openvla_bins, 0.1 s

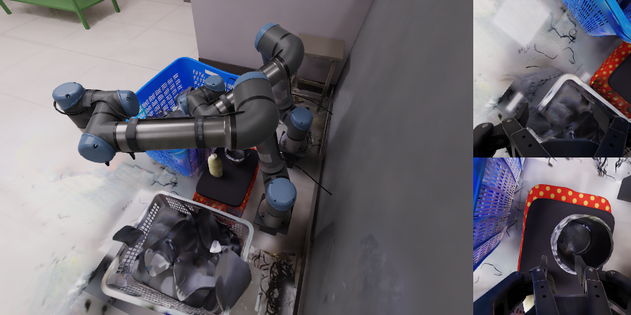R -58 -107 1048, 9 60 80, 98 7 -16, 40. L -440 13 793, 0 59 81, 94 -27 19, 87. Camera 1158, 0 -59 -81

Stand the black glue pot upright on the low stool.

128 127 126 128 128 128 237 128 128 128 128 128 128 255
